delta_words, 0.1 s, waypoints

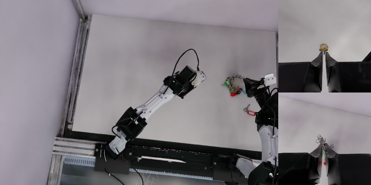R 513 1150 336, -28 24 93, 96 3 28, 1. L 229 1244 302, 51 85 14, 49 -15 -86, 3. Camera 1369, 0 97 23, 100 0 0

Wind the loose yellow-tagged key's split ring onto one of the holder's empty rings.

R left 26 up 38 near 13 tipaway 1 ccw 2 close 1 L left 51 up 46 near 45 tipaway 2 ccw 14 tipleft 4 close 3
